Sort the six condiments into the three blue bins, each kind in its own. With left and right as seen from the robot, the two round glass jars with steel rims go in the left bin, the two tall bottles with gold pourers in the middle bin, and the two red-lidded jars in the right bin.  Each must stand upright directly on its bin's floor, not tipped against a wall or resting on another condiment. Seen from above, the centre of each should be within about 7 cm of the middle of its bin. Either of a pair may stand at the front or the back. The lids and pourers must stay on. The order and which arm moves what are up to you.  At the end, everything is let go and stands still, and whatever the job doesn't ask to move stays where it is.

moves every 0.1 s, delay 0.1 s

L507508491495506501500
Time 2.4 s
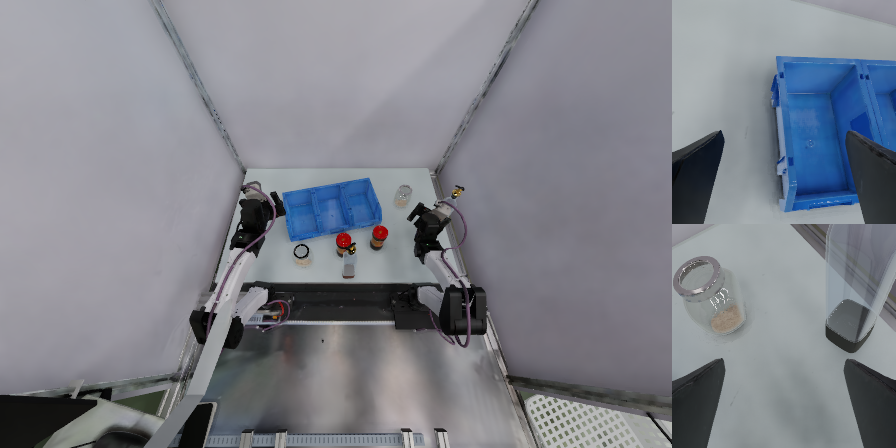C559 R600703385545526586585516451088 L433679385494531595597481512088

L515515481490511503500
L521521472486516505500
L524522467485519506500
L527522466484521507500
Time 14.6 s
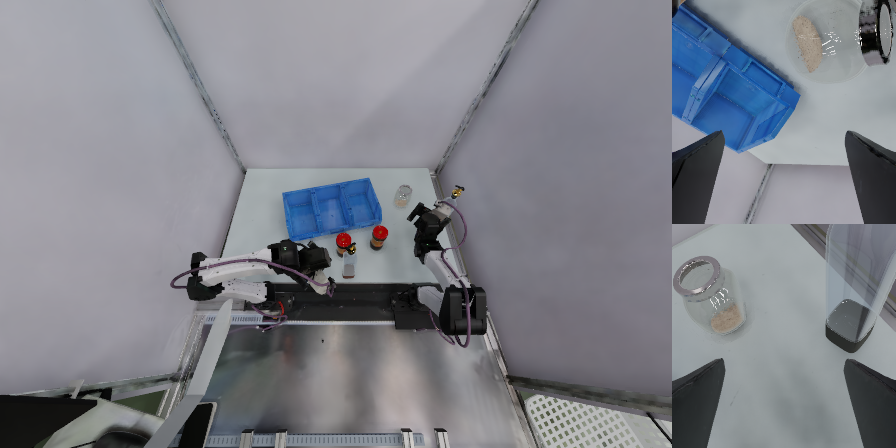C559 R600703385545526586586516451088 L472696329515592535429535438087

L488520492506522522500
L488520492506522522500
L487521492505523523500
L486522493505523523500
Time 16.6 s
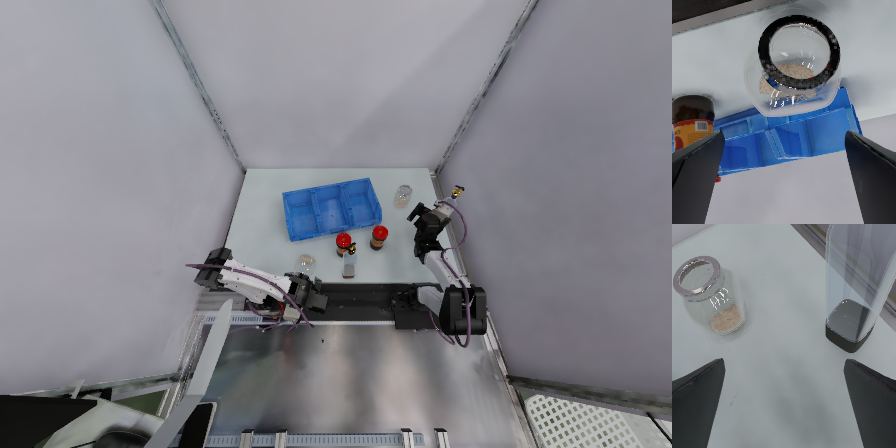C559 R600703385545526586586516451088 L466716319491589544404481519087

L487506504504506509500
L488504504504504508500
L487504504504504508500
L487504505504503508500
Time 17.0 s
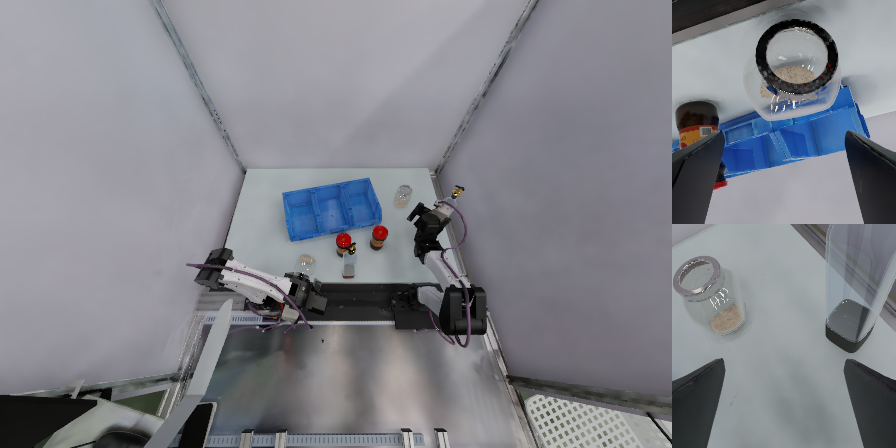C559 R600703385545526586586516451088 L466717319490589544404479521087

L487504505504503508500
L488503504503503507500
L491501503503502505500
L494499502502501504500
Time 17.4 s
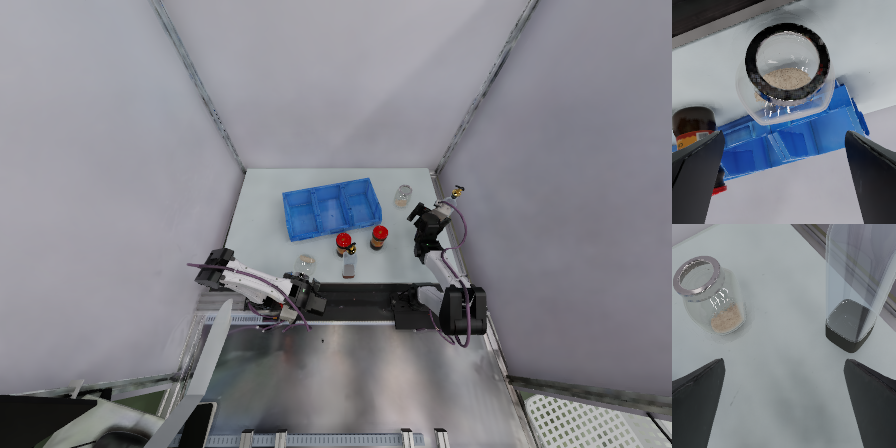C559 R600703385545526586586516451088 L464718319487587547406474523087

L496499502
L497499501
hold
hold
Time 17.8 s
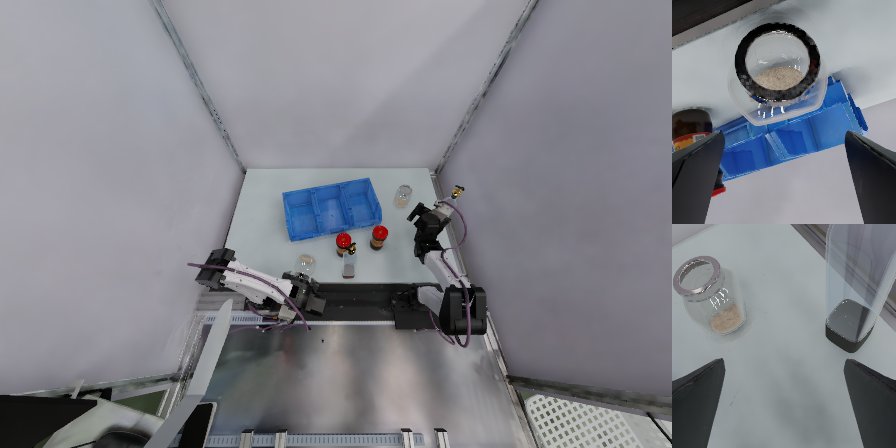C559 R600703385545526586586516451088 L463718320486587548407472523087

hold
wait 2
L499514504
L497525507
L498523506
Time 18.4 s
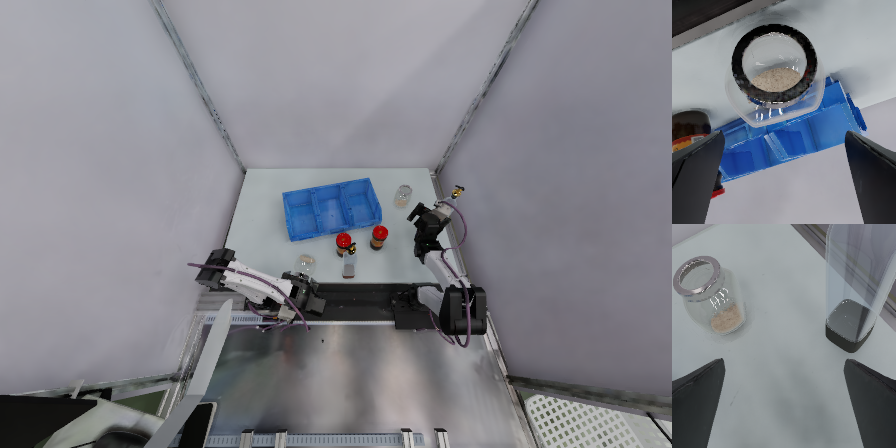C559 R600703385545526586586516451088 L460721321483586548408469523087

L504514503499499496500
L508505501498500495500
L507503501499500496500
L505502501499500497500
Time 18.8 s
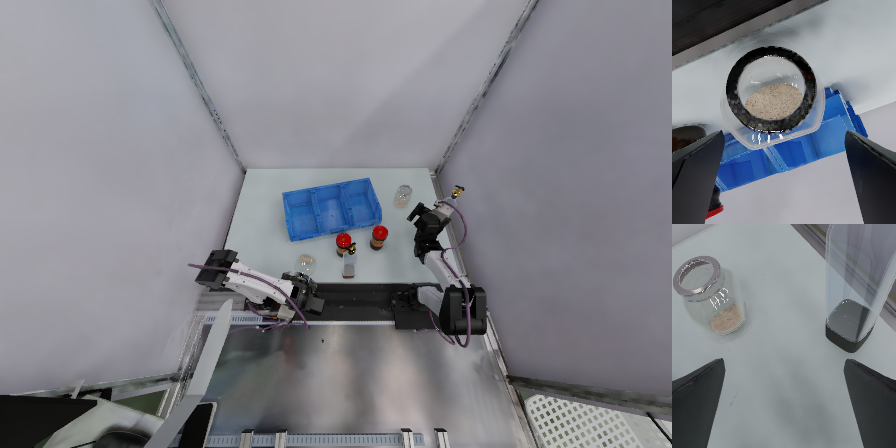C559 R600703385545526586586516451088 L461723321484586548407470523087

L504502501
L503501501
L503501501
L502500500
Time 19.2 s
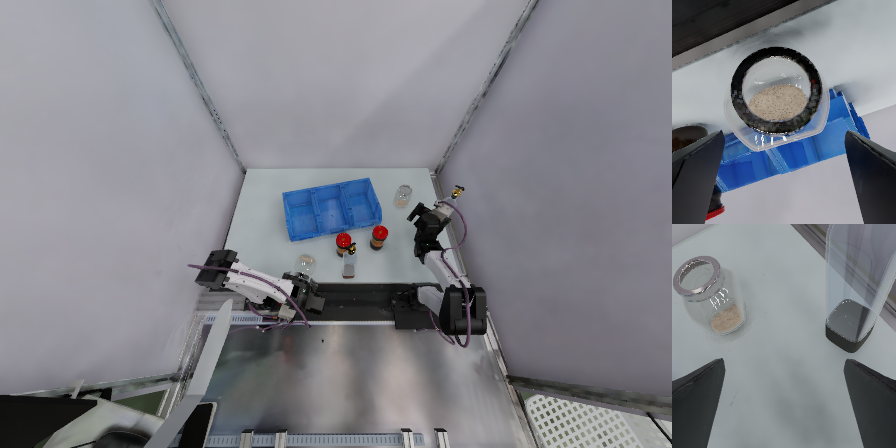C559 R600703385545526586586516451088 L462724321486587547407472523087

hold
hold
hold
hold
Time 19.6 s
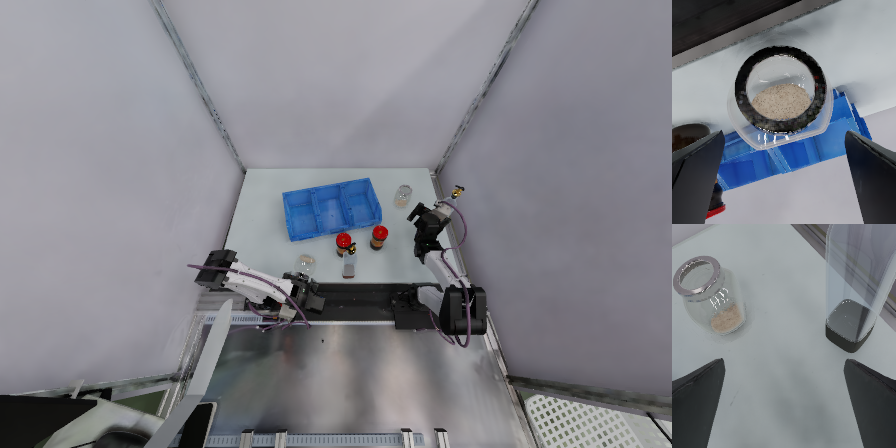C559 R600703385545526586586516451088 L462724321486587547407473523087

hold
L500506498503499507500
L501512497505499514500
L499517500505499514500
L500517503503499508500
L502512504
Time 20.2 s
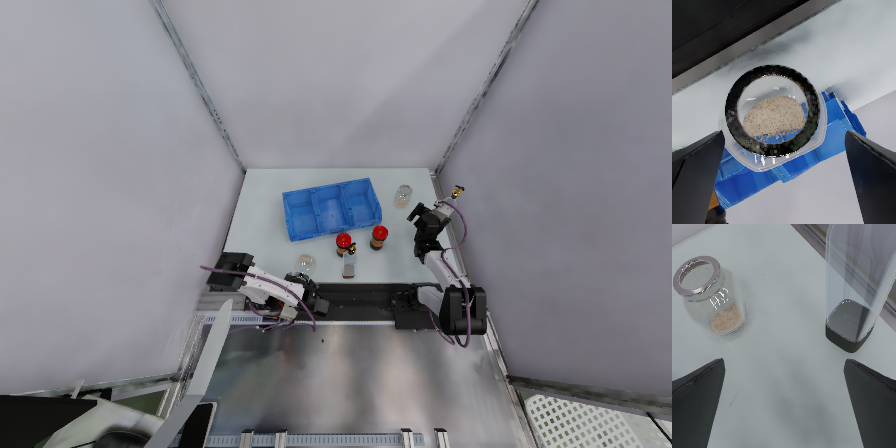C559 R600703385545526586586516451088 L461729322474582551412458521087

L501508503500500497500
L500507504
L500507503
L499508504
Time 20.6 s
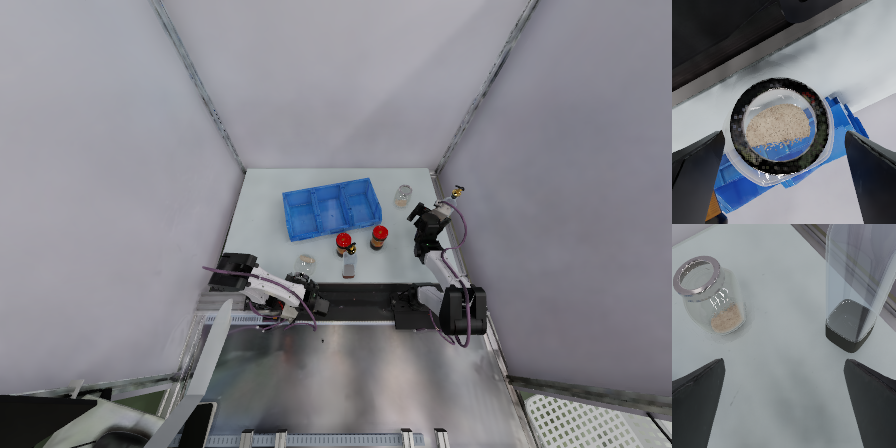C559 R600703385545526586586516451088 L460732323475582551411460521087

L499508504
L500507504
L500507504
L500504503
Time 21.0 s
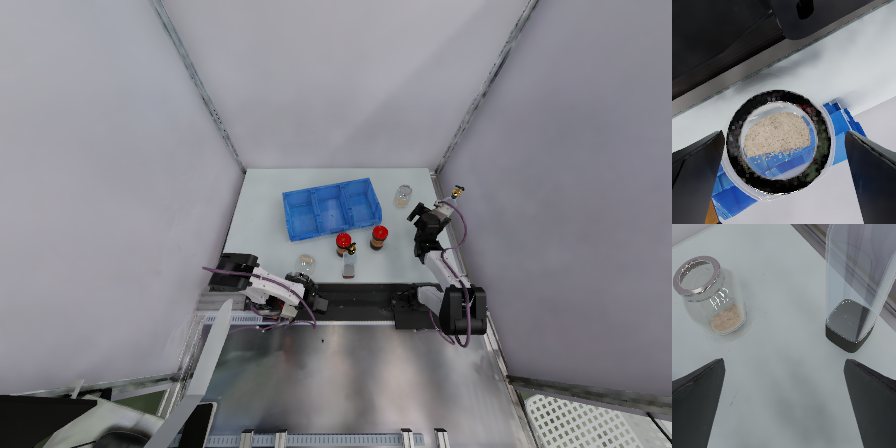C559 R600703385545526586586516451088 L459734324475582551411460521087

L501502502
hold
hold
hold
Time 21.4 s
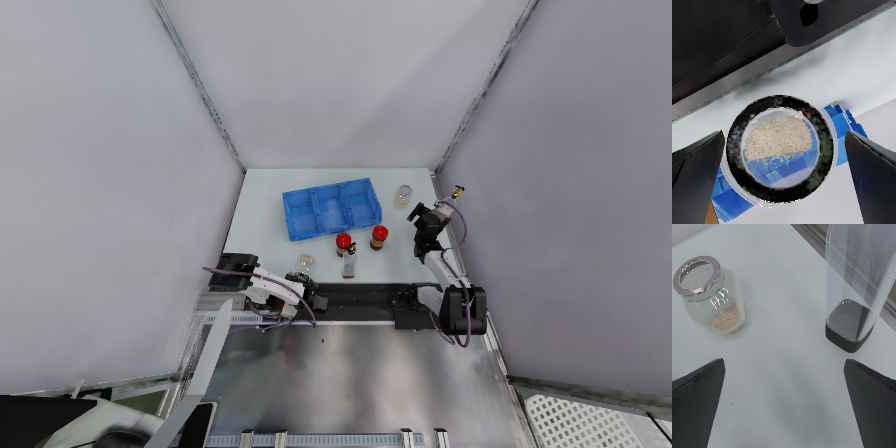C559 R600703385545526586586516451088 L460734324476583551411460522087

hold
hold
L500500500500500500460
L500500500500499500460
L500500500500499500460
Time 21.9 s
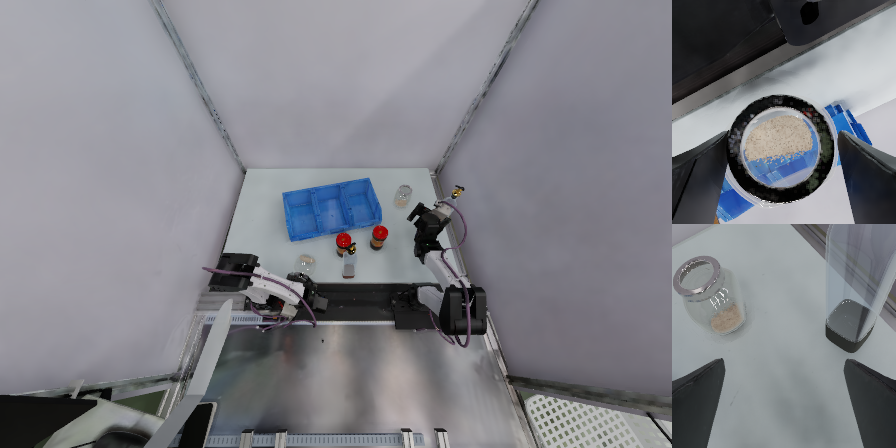C559 R600703385545526586586516451088 L460734325476583551411460522068

L500500500500500500460
L500500500500500500460
L500500500500500500460
L508480510503496495490
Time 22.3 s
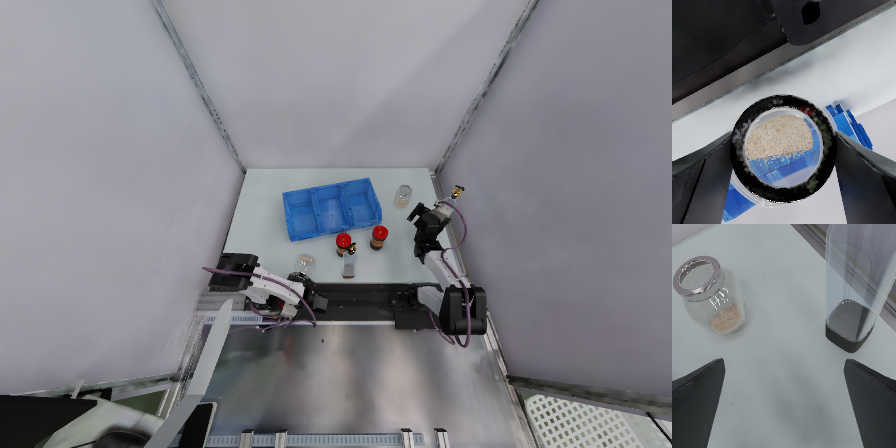C559 R600703385545526586586516451088 L460734325476583551411460522068

L515460521505493491490
L518451526506488485490
L518448528508487482490
L509455527510487483490
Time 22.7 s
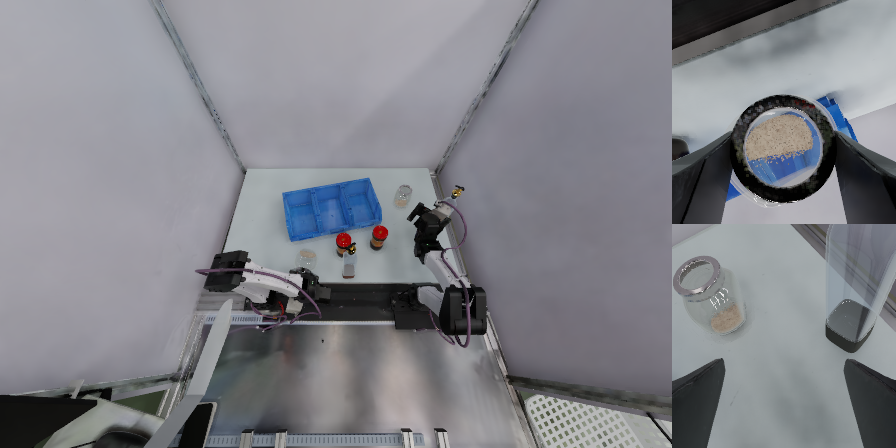C559 R600703385545526586586516451088 L464726330482586548404474510068

L503461525510486485490
L503463524511484483490
L505464524511483481490
L505464524512482479490
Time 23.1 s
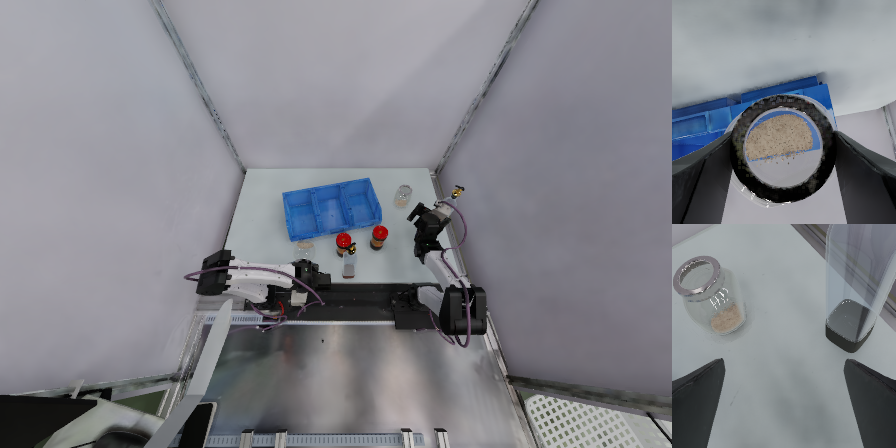C559 R600703385545526586586516451088 L464718335486586548401487494068

L505465524512481478490
L506465523513481477490
L507465524513480476490
L507466524513480475490
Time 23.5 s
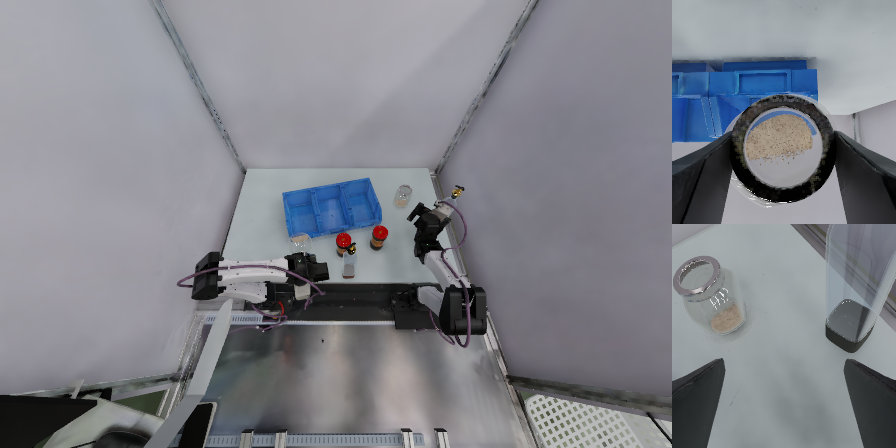C559 R600703385545526586586516451088 L462713340490586550403503476068

L508465525514480474490
L508465524514480474490
L509465525514479473490
L509465525514479473490
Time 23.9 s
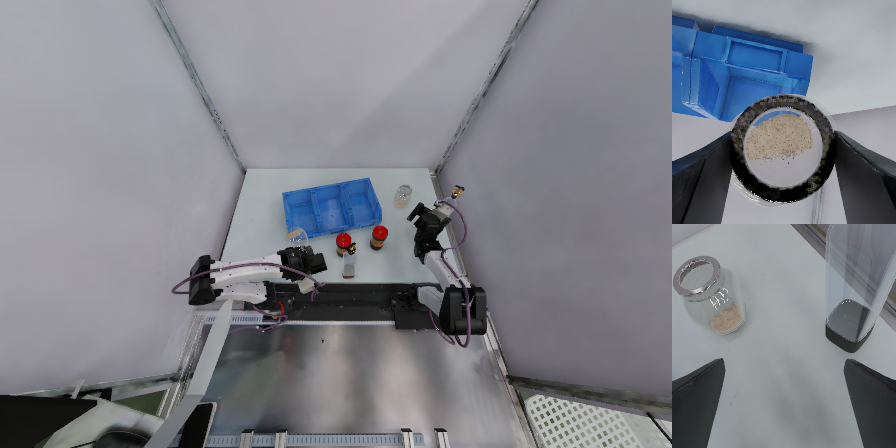C559 R600703385545526586586516451088 L461708345496584554413523457068

L508464525514479473490
L508464525515479472490
L508463525515479472490
L508463526516479472490
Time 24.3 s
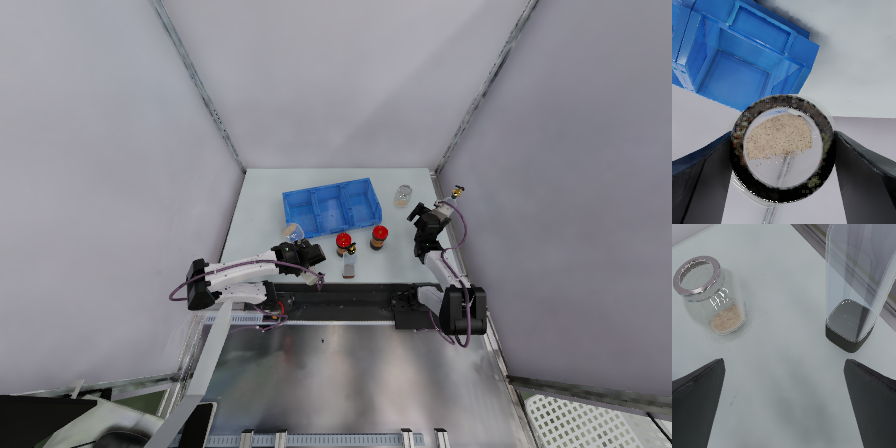C559 R600703385545526586586516451088 L460704349500581558428540444068

L509462527516479471490
L509461527516479471490
L509461528516479470490
L510459528517479470490
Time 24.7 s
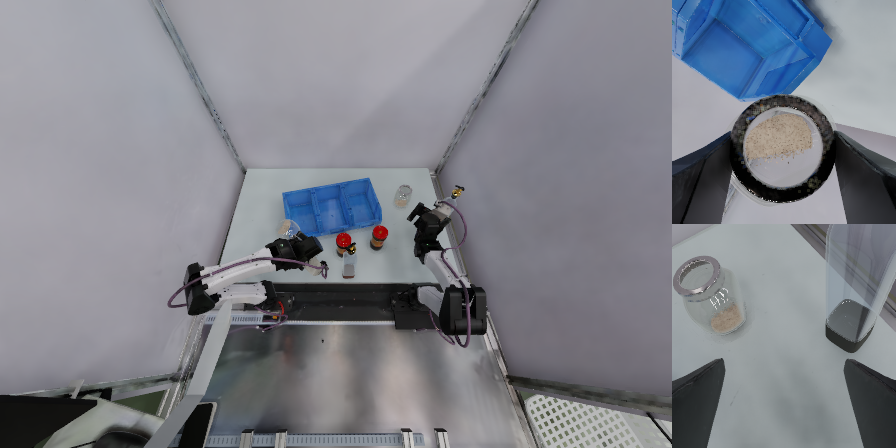C559 R600703385545526586586516451088 L459700354503578563448555435068

L510459529517479470490
L511459530517479469490
L511458531517479469490
L511458532518479469490
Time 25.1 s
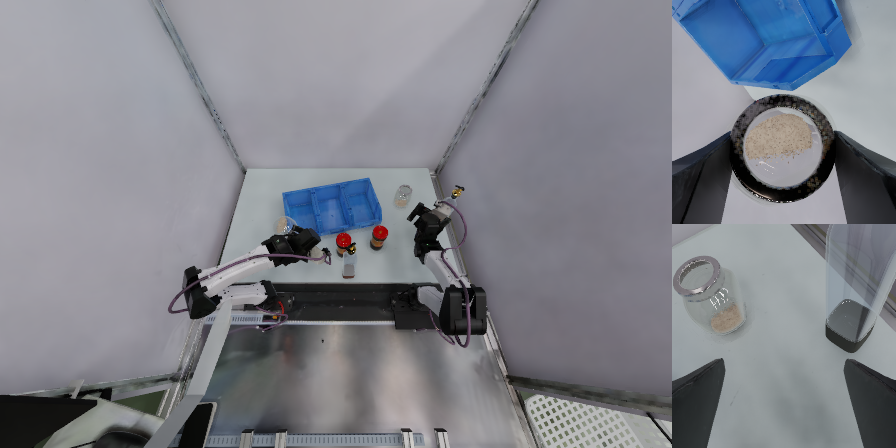C559 R600703385545526586586516451088 L458697358504573568469565431068

L512457533518480469490
L513457535518480468490
L513457536518480468490
L514458537518480468490
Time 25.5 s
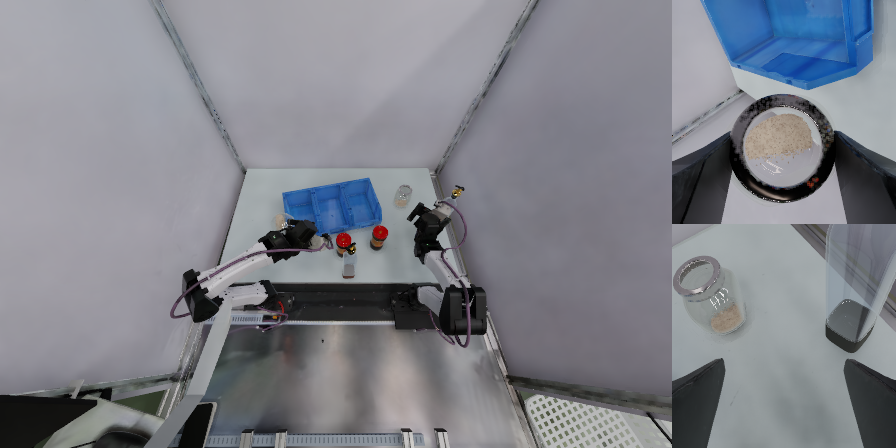C559 R600703385545526586586516451088 L458693364505567574495574433068

L515458538518481468490
L515458539518481468490
L515456540519481467490
L515456541519482467490
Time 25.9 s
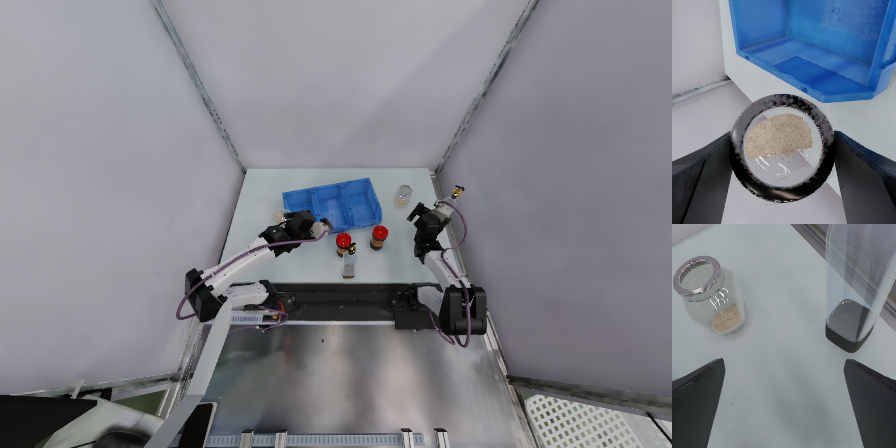C559 R600703385545526586586516451088 L458690372503561579524576440068

L515456542519482467490
L514456543519482467490
L515457543519482467490
L515458544520482466490
